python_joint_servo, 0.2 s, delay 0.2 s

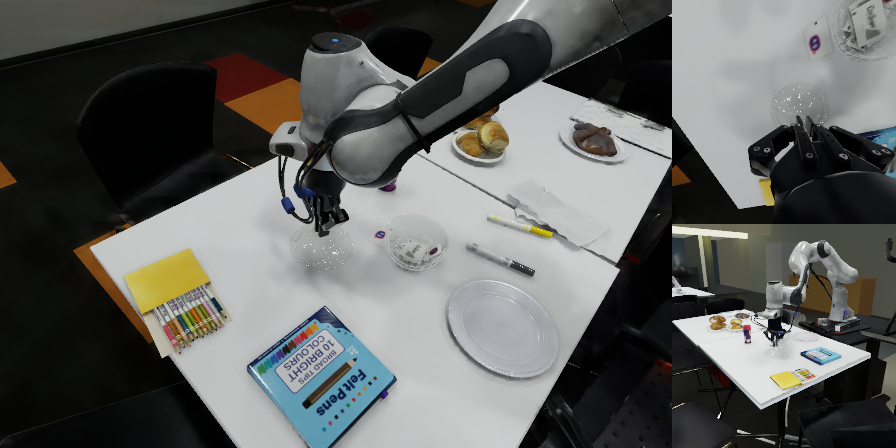R joints 3 49 17 -91 -19 138 -55, 657 211 62, 0 0 -100, -99 12 0, 14. Camera 250 526 597, 53 -46 -71, -59 -80 7
arm.servo_j([0.052, 0.858, 0.303, -1.588, -0.339, 2.411, -0.968])
arm.gripper.move(0.014)

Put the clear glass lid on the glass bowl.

arm.servo_j([-0.036, 0.606, 0.344, -1.798, -0.275, 2.379, -1.029])
arm.gripper.move(0.000)
